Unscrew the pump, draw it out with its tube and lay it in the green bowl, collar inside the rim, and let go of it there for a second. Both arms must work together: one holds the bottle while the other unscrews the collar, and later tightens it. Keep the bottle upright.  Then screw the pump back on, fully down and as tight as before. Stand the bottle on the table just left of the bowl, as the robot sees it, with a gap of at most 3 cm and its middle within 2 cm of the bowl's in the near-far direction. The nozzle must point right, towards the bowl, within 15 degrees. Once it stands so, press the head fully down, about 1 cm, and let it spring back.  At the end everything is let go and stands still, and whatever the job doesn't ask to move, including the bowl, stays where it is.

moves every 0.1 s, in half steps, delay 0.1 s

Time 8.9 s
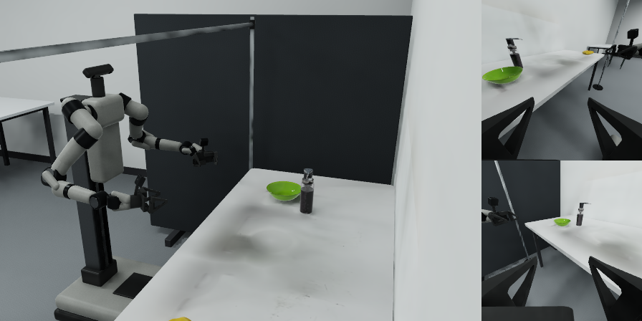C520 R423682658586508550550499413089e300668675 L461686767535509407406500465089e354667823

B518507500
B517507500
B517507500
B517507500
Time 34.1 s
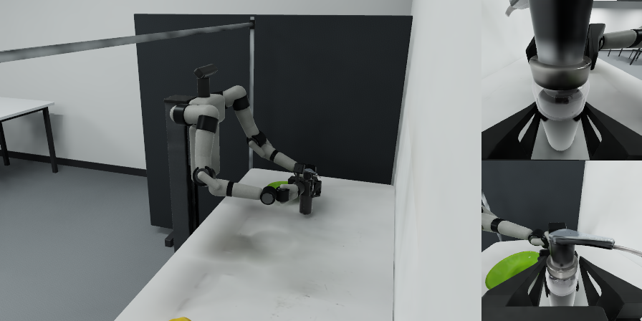C520 R578676694550500586586499450054e464662668 L576694690465510407406500535058e522657782

R503496508502500499460
R503496509503500501460
R503496508502500499460
R504496505
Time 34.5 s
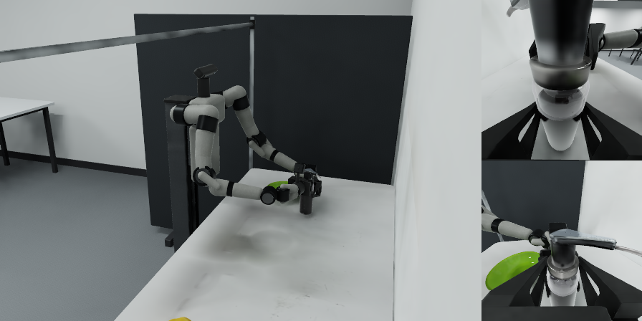C520 R578676694550500587587499450052e465662668 L576694690466510407406500534058e522657782

R503496503
hold
hold
hold
R500498500500500500514
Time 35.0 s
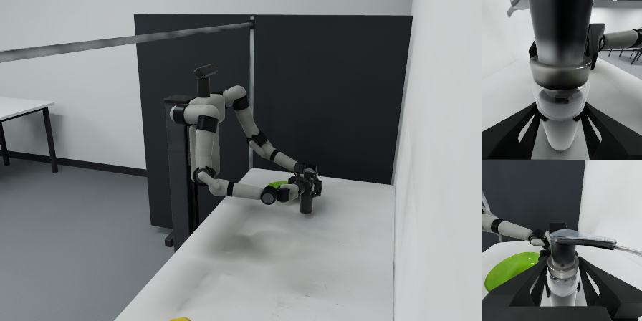C520 R578676695550500587587499450052e465662669 L577694691466510407406500534058e522657782

R500498500500500500514
R500498500500500500513
hold
hold
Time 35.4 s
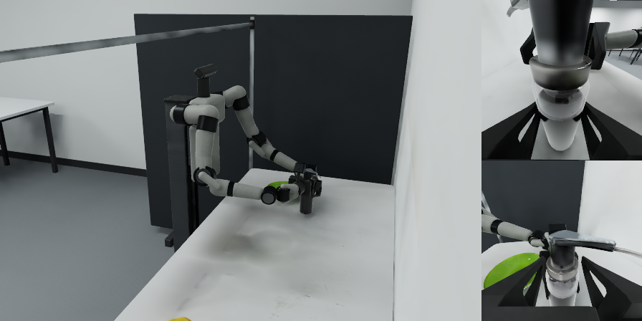C520 R579676695550499586586499450064e465663669 L577694691466510407406500535058e522657782

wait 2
R501500504
R503500509
R504500511
R505498507500500500460
R503496503500500500460
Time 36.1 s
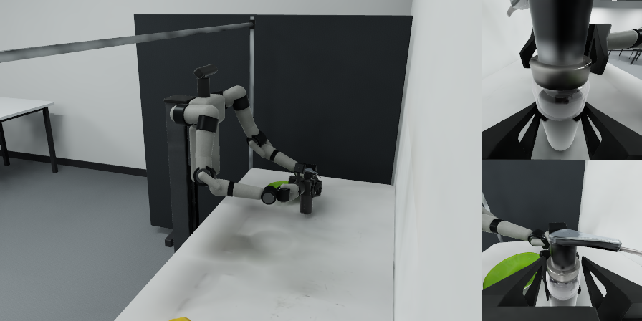C520 R579677696550500587587500450058e465663669 L576694691465510407406500535058e522657782

R503496503500500500460
R503496503500500500460
R503496503500500500460
R503496503
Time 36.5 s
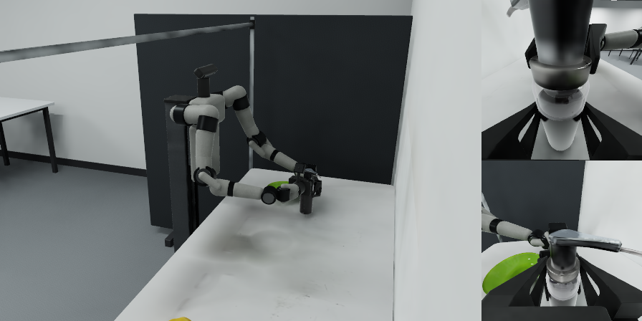C520 R579677696550500586586500450053e466662669 L577694691466510407406500535058e522657782

R503496503
R501496504
R501496502
R501496502
R501496502
R501496502
R501496502
R496496501500484500490
R493496498500468500490
R494488500499474498490
R497484499501492497490
R499482498
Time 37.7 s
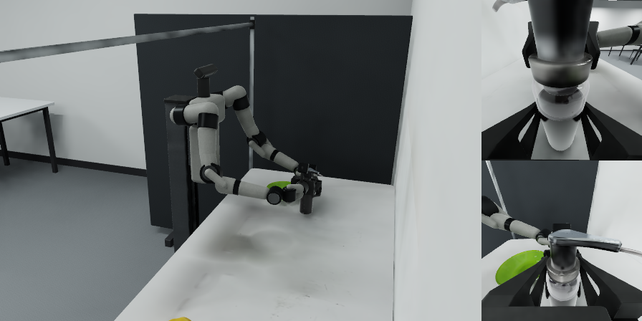C520 R579676696537501593593500463053e472659668 L577694691466510407406500535058e522657782

R497482497
R497484497
R494486496e494486483
R494488494e493486481
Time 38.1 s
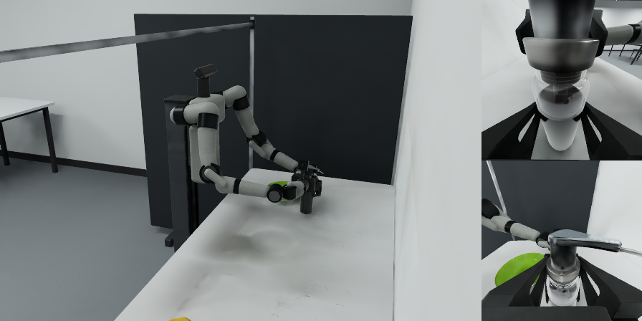C520 R579673697538499593593499462053e472659668 L577694691466510407406500534058e522657782

R493488488
R495490487
R493498487
R493502487
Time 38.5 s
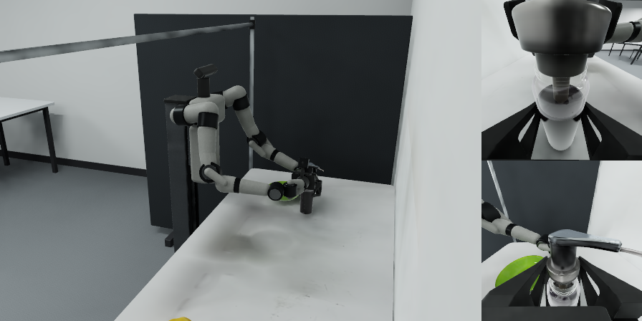C520 R579670698537499593593499463053e471658667 L577694691466511407406500534058e522657782

R493504487
R494504489
R494502489
R495502491
R498500494
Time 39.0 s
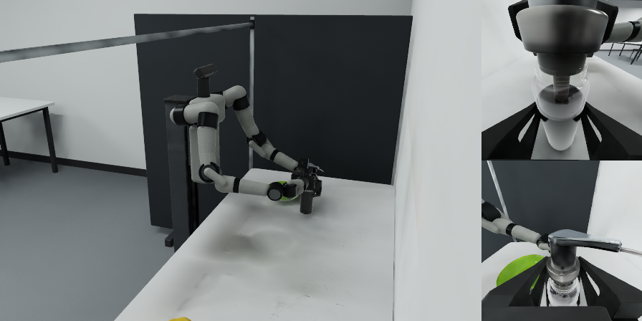C520 R579671697537499593593499463053e471657666 L577694691466511407406500535058e522657782

hold
hold
R497474499
R499450498
R500416500
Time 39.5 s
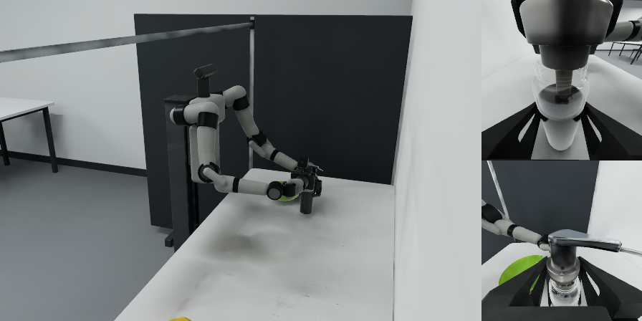C520 R578668697537499593593500463053e470657665 L577694691466511407406500535058e522657782

R502396499
R502382495
R504382492
R502402495
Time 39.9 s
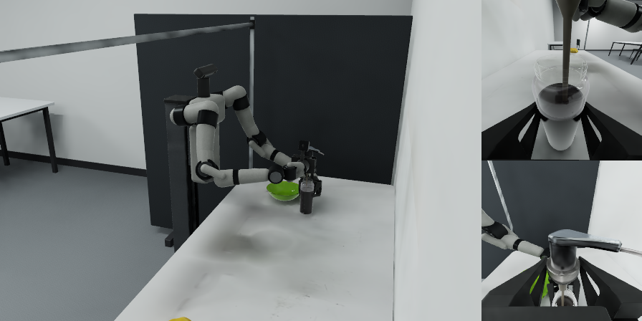C520 R578648697537499593593500463053e469652660 L577694691466511407406500535058e522657782

R501418497
R501444497
R501460497
R501478497
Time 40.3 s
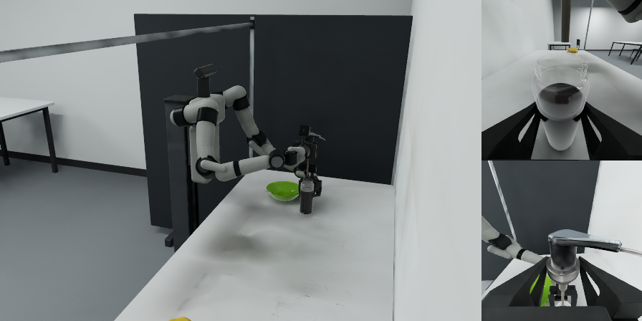C520 R578633697537499593593500463053e470647656 L577694691466511407406500535058e522657782

R501490497
R501496497
R501496497
R501496497
R502496499
R502496499
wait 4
R498500505490498501490
R493502511480494503490
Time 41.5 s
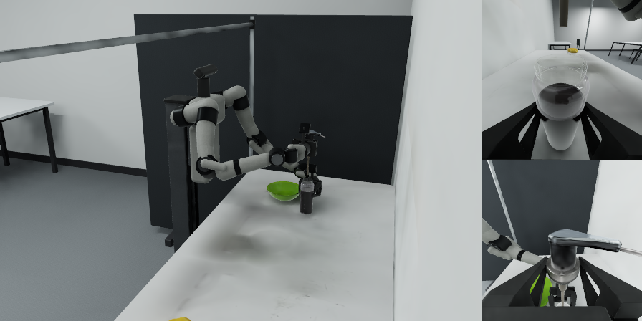C520 R578632697537500593593499463053e470646655 L577694691466511407406500535058e522657782

R486504520470492504490 L503490508
R482510528463490505490 L507482514500498500490
R480516528462490505490 L516480533500494500490
R479518529462490505490 L528478549499490498490
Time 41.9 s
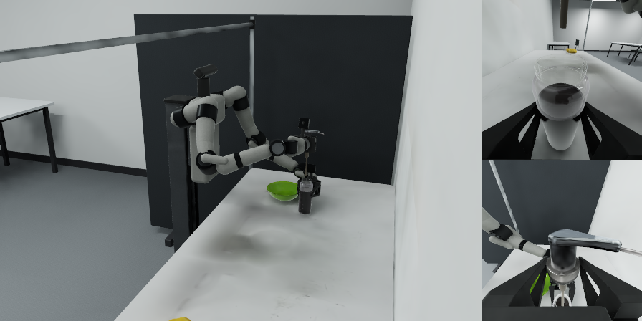C520 R576634701533520592594495468052e470640652 L575693691465510407406498535058e521658784

R479520529463488505490 L539484567499486498490
R478522527464488507490 L539490573499486498490
R485516516476494504490 L528492554499490498490
R485514516477494502490 L527490552499490498490
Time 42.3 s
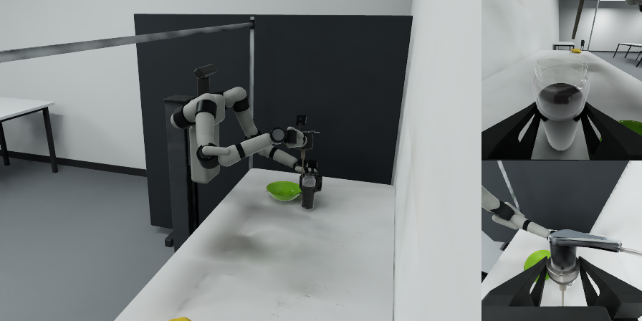C520 R572638706525543587597492476052e472632649 L581693703472511405404498528058e520659792

R484526521472494504490 L534484558497488499490
R484520521476492504490 L532486554499490498490
R486518520474492503490 L535490562501490497490
R484530521468492505490 L534488564499488498490
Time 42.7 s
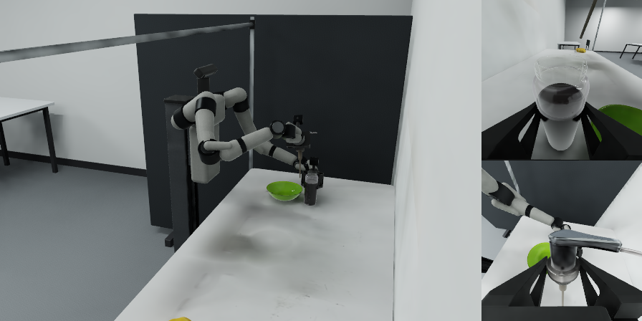C520 R570642710521557579598490481052e473627648 L585693713478511403402498522058e518659798

R482520521478492504490 L526486550497490497490
R484520521475492502490 L523488545499492496490
R485534522465492504490 L524492549499492496490
R477540536464488506490 L521500541499494496490
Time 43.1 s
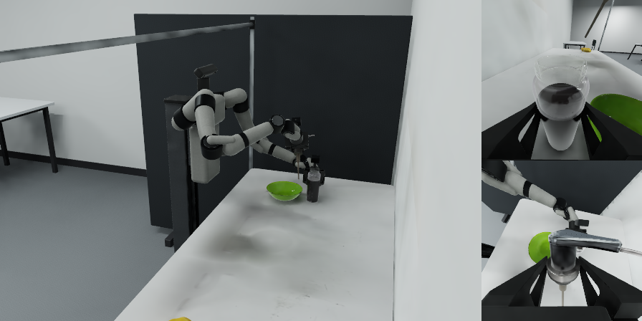C520 R567648713516573566599490487052e476622648 L590694723485511402401497515058e517658801

R481536535465488504490 L518510534
R483536536465488504490 L511506517
R483538536463488505490 L505504509
R485542535463488505490
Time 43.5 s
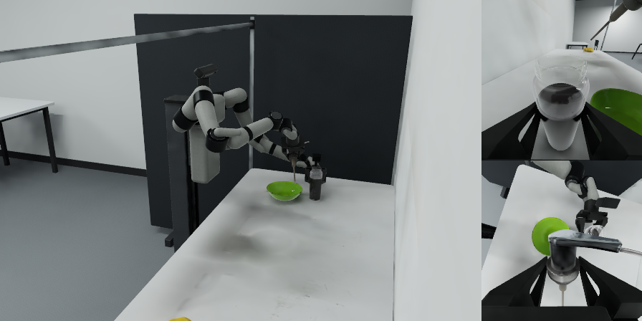C520 R562658718509589546600492496052e481616651 L593694728487510401401500513058e518658801

R488544532463488505490
R489548529465488504490 L499502503
R489550529465488504490 L499502503
R489554527463488505490 L499502503
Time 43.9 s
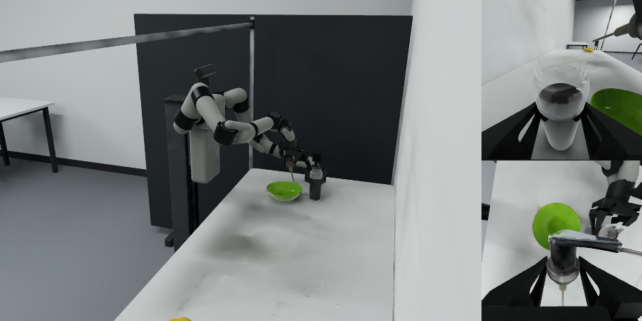C520 R559669722503598521600496504052e489611658 L593694728487510401401500513058e518658801

R490554527463486505490
R494556525463486505490
R495558523463488505490
R494562524465488504490
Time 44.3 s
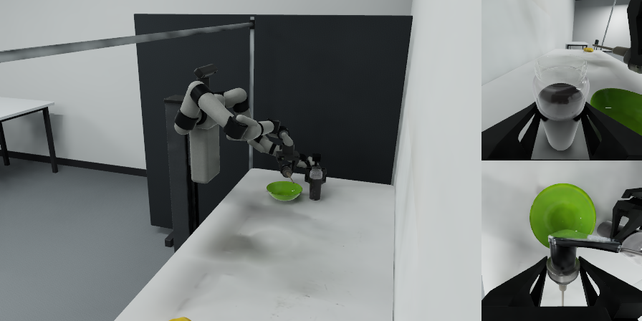C520 R557683725498600494599503511052e499608669 L593694728487510401401500513058e518658801

R495564523466488506490
R499536520480492503490e530492559
R500532517490494501490e519498542
R504536511491494499490
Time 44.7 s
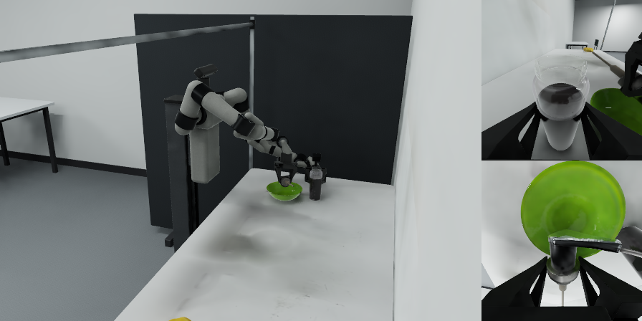C520 R556694726495597475598509515052e506610682 L593694728487510401401500513058e518657801

R499548509490494501490 Le505490507
R494544513494494502490 Le505490507
R499530515496496499490
R498522513 L503496501
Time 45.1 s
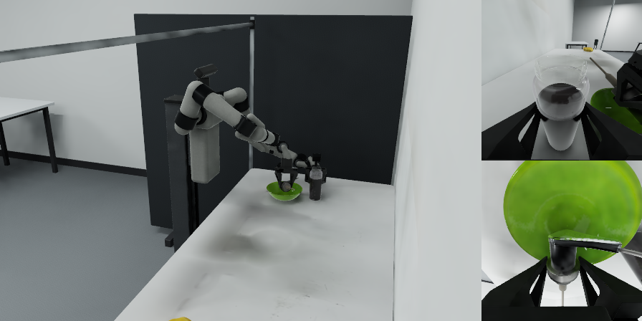C520 R556701725496595469598510516052e507612686 L593694727487511401401500513058e519657801

R498520513 L503496501
R498518511
R499518509 L503496501
R498516511
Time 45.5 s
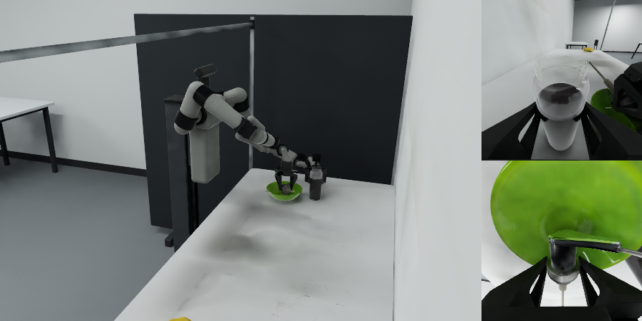C520 R556705726496595468598510516052e507615687 L593694728487510401401500513058e519657801

R500512511
R500510511
R500510511
R498508511500496500539
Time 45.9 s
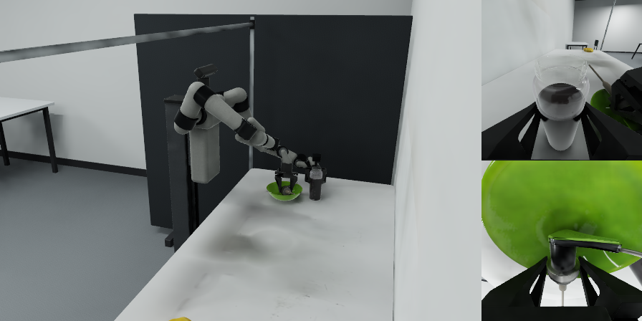C520 R557707726496595468598509515052e507616688 L593694728487510401401500513058e519657802

R497504510500496500539
R500502511500496500534
R500500511500496500514
R500502511
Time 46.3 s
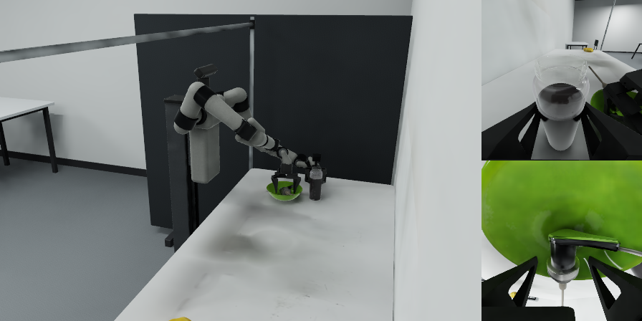C520 R556708726496595468598510515088e507617688 L593694728487510401401500513058e519657802

R498502511
R496500508
hold
hold
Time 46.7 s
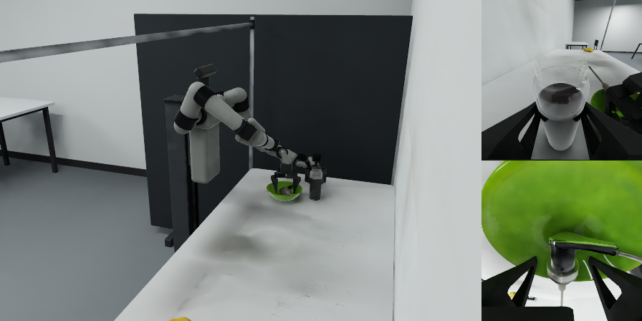C520 R556708727496595468598510517089e508617689 L593694728487510401401500513058e519657802

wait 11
R501500496
R501502491497502499500
R501502491497502499460
R501500496500502500460
R501498497500502500460
R499498498500502500460
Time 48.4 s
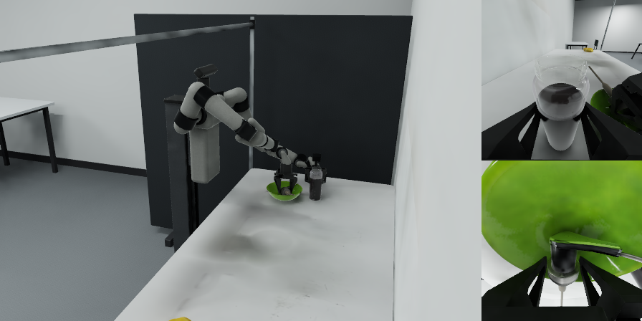C520 R556709726496594467598510517054e508617689 L593694728487510401401500513058e519657802

R499498498500502500460
R502498499500502500460
R499498498500502500460
R499472498
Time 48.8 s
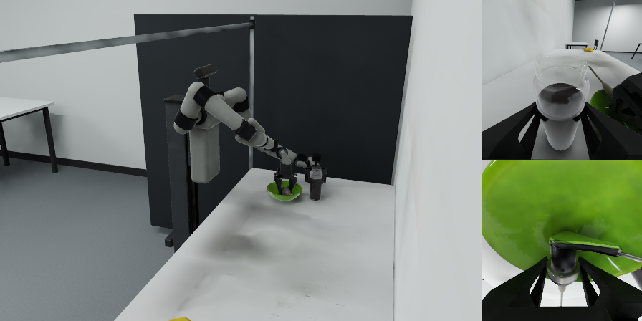C520 R556709726496594467598510517052e508616689 L593694728487510401401500513058e519657802

R499444498
R502414499511502500490
R510400488520506497490
R512408479527508499490
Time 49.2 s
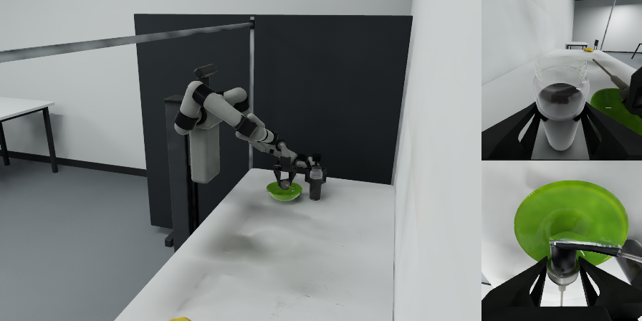C520 R556697730497596473598508518052e507611685 L593694728487510401401500513058e519657802

R508422480532508499490
R511430483536510500490
R512432485536510500490
R517434488535510498490e464488447
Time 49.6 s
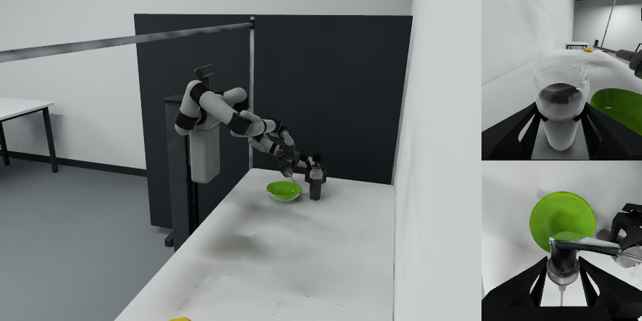C520 R559680729497600497599503515052e501606672 L593694728487510401401500513058e519657802

R512442492536508500490e466496453
R517440494536506500490
R523440494537508497490
R522448496538508499490
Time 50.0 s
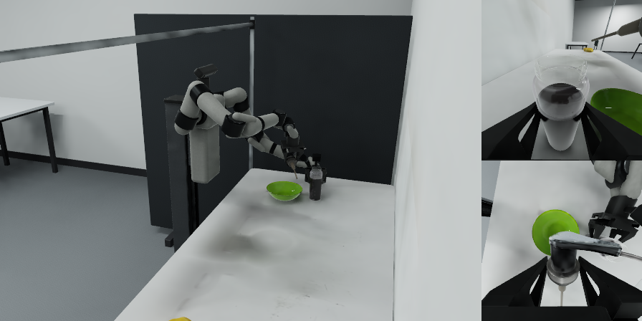C520 R563666730499597524599499510052e495606663 L593694728487510401401500513058e519657802

R522450496537508502490
R525452498536508500490
R527452499538506499490
R527456499538506499490
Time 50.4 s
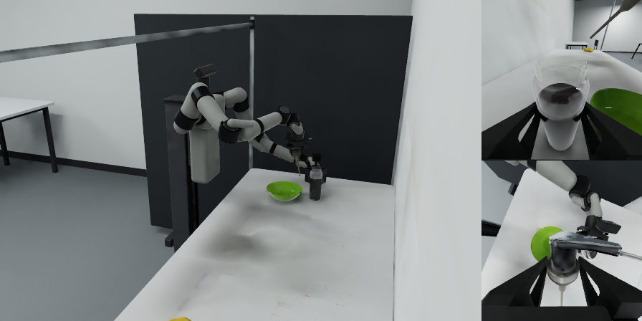C520 R568655731501587549600496505052e492611659 L593694728487510401401500513058e519657802

R531460497536508500490
R532462499536508500490
R533462503538508499490
R532462508540506499490
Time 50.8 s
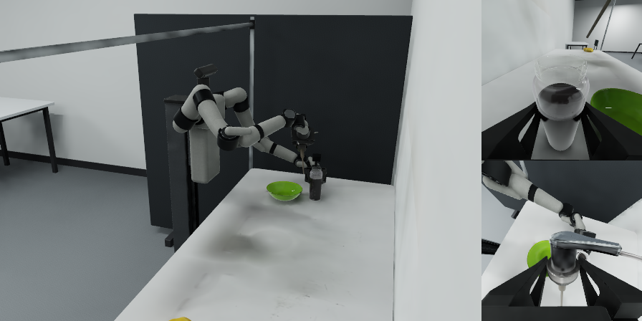C520 R575647730505572569600495498052e491618658 L593694728487510401401500513058e519657802

R533460516540504499490
R535462515540506499490
R535464515540506499490
R534468513540506499490
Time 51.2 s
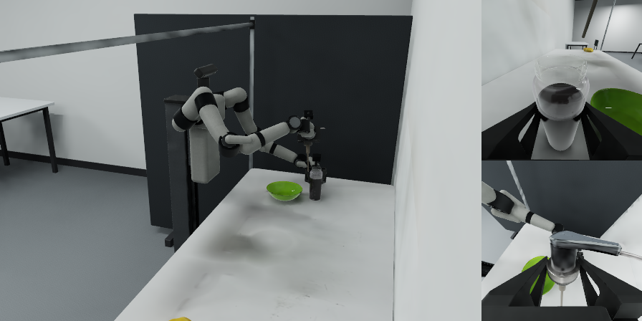C520 R582640731509551586600495492052e492625661 L593694728487510401401500513058e519657802

R534470513539506497490
R532474512537504497490
R525478510533504497490
R519480510527502499490
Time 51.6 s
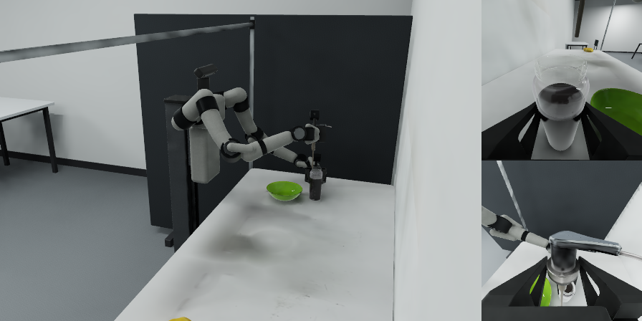C520 R588635733513528595599497487052e494633666 L593694728487510401401500513058e519657802

R515484507523502498490
R515484507523504498490
R515482505522504496490
R515488505520502497490
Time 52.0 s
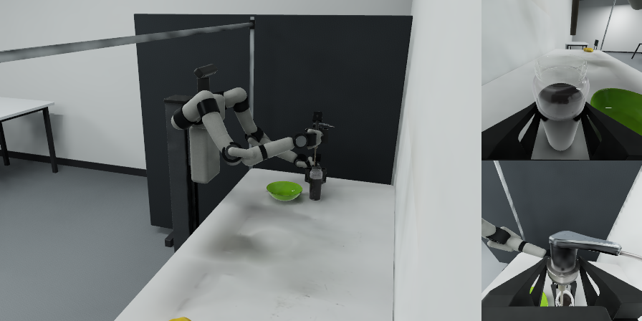C520 R592633734516513598599499484052e494638669 L593694728487510401401500513058e519657802

R514488503520502497490
R510484505518502498490
R504486505512500498490
R503488503506500498490
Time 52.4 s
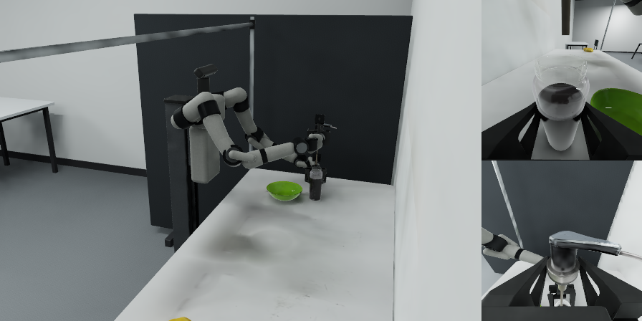C520 R594633734517502598598500483052e495641673 L593694728487510401401500513058e519657802

R502488499
R500488500
R500488500
R500490500
R500492500
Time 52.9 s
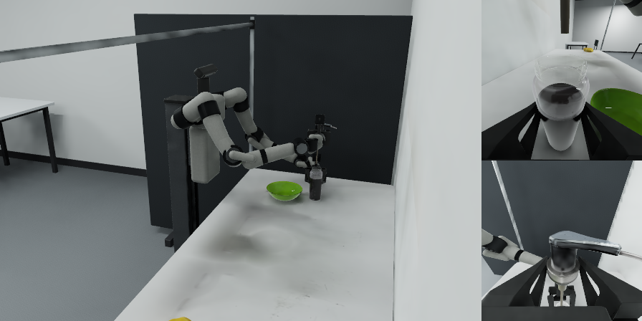C520 R594633734518501598598500482052e495641673 L593694728487510401401500513058e519657802

R501494502
R501496502
R500496500
hold
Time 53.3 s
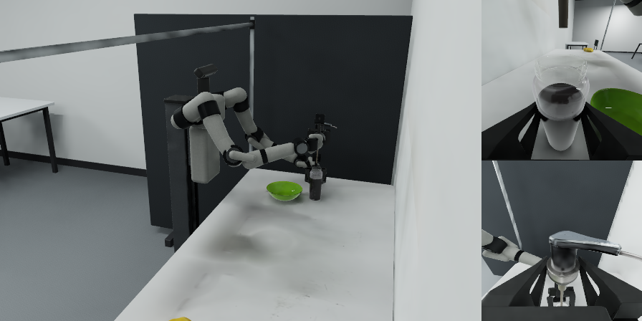C520 R594632735518500598598499482052e495641673 L593694728487510401401500513058e519657802

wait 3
R500526500
R500554500
R499578503
R497584503
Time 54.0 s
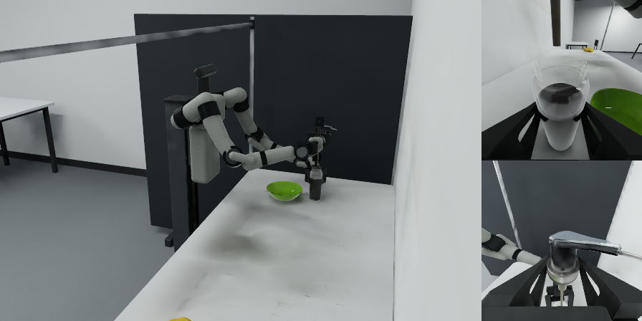C520 R595637733518499598598498482052e495643674 L593694728487510401401500513058e519657802

R494580508499500503490
R496546508
R496544508
R496550508
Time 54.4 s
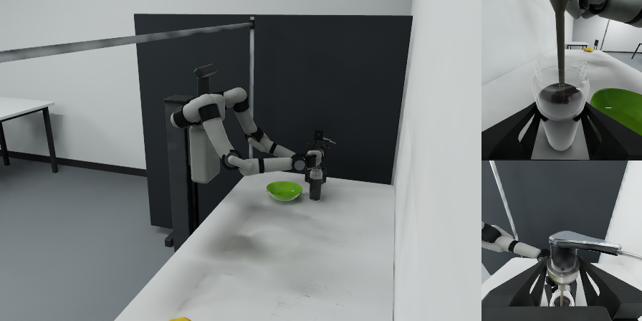C520 R595651733520499598598500480052e494647677 L593694728487510401401500513058e519657802

R498548507
R498542505
R498536505
R499522503
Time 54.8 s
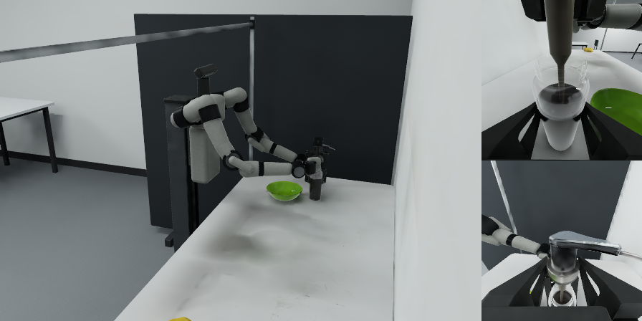C520 R594660734519499598598500481052e494648680 L593694728487510401401500513058e519657802

R499516503
R499516503
R497518503
R497518503
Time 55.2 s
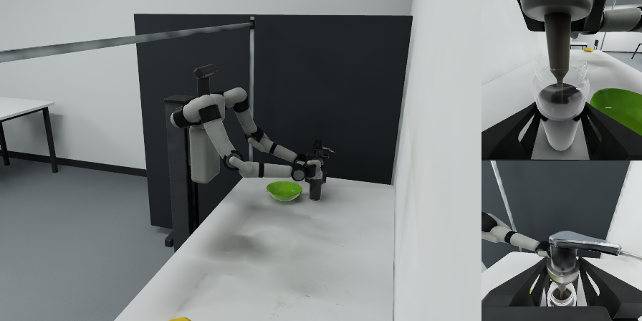C520 R595662734519499598598500481052e495649681 L593694728487510401401500513058e519657802

R497518503
R499516503
R499510503
R499504503
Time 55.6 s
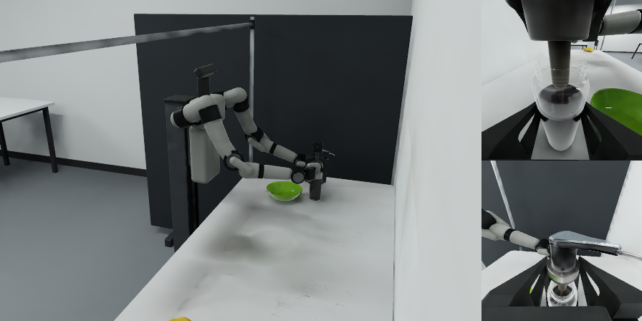C520 R594665734519499598598500481052e495649682 L593694728487510401401500513058e519657802

hold
R499502503
R497502503
hold
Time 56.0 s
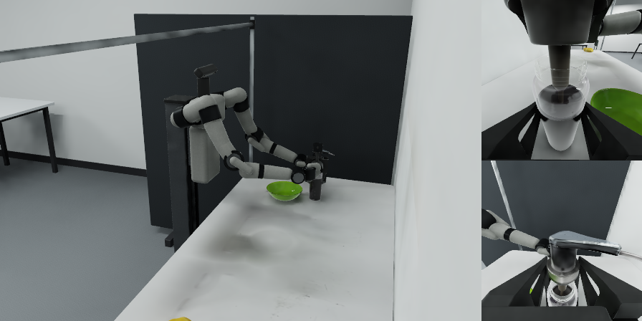C520 R594665735519500598598500481052e495649682 L593694728487510401401500513058e519657802

hold
hold
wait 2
R499506498
R498512494
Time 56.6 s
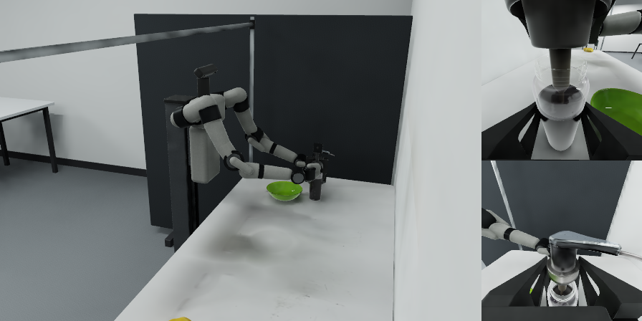C520 R594666735519500598598500481052e495649682 L593694728487510401401500513058e519657802

R498512494
R501512496
R500504500
R501504502
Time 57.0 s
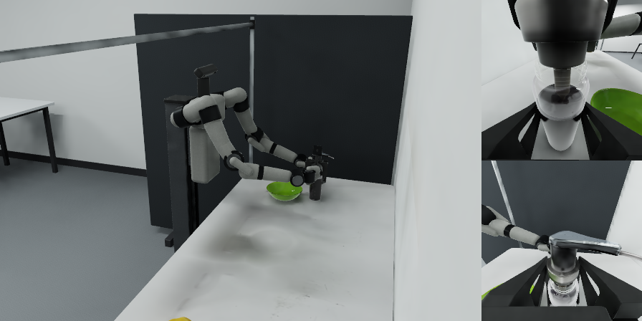C520 R594669734519501598598500481052e495649682 L593694728487510401401500513058e519657802

R500508500
R501510502
R501508502
hold
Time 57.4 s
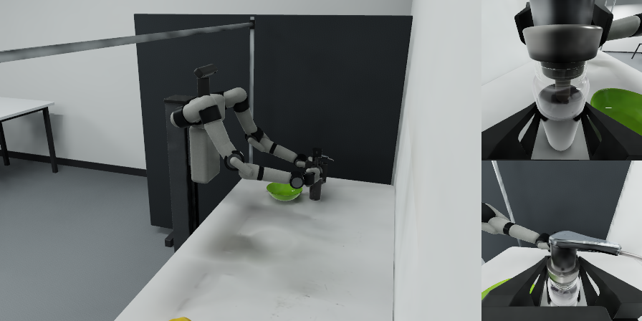C520 R594671733518501598598500482052e496649683 L593694728487510401401500513058e519657802

R503504501
R502506499
R501510502
R499510503
